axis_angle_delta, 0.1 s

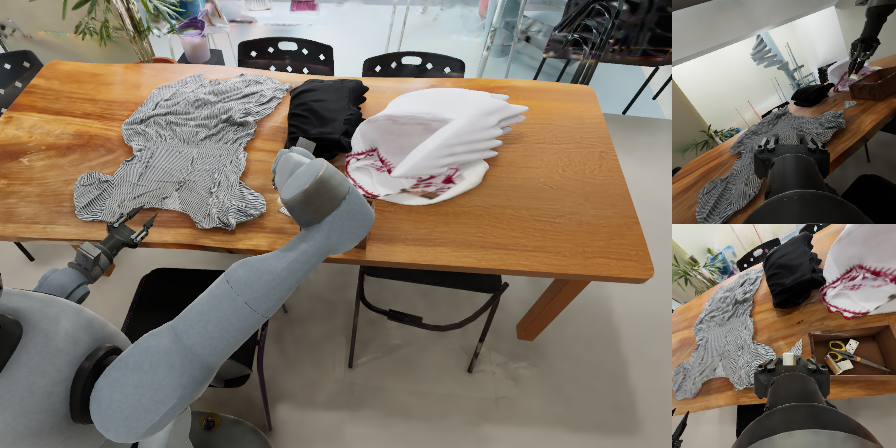R 649 -219 140, 49 26 -83, -6 -94 -34, 25. L 526 152 120, 96 -20 -17, -26 -86 -44, 41. Camera -118 -487 1035, 60 10 -80, 17 -99 0

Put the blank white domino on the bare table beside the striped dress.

right position: -0.1 3.0 0.0; rotation: 0.71 -0.36 -0.60 3.3; gripper: 1.3
left position: 1.3 -0.9 0.1; rotation: 0.92 -0.24 -0.31 3.2; gripper: 4.0
